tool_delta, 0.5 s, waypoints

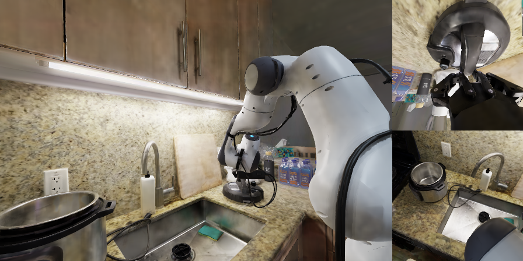R 266 288 953, 4 76 65, -100 -1 6, 27. Camera 541, 0 -1 100, 100 3 0

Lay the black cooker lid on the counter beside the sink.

R506493504501501498532
